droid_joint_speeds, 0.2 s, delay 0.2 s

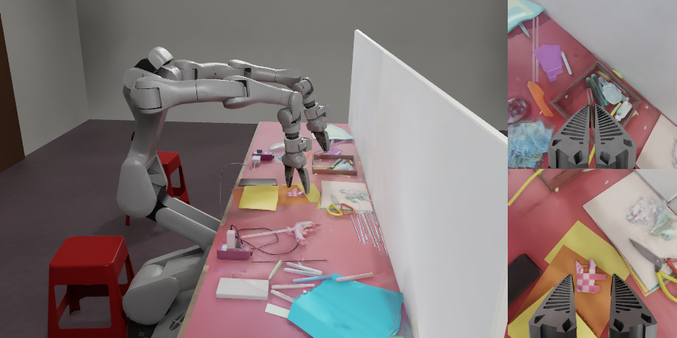R joints 24 13 -116 -44 119 -64 -6, 531 133 36, 12 14 -98, 77 -64 0, 90. L joints -16 60 95 -55 -146 42 49, 659 519 91, 36 13 -92, 65 -75 14, 8. Camera 542 -1766 810, -10 93 -34, 99 10 0

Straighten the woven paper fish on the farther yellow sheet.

[-0.02, -0.01, -0.03, -0.03, -0.10, 0.06, 0.09, 0.23, 0.00, 0.00, 0.00, 0.00, 0.00, 0.00, 0.00, 1.00]
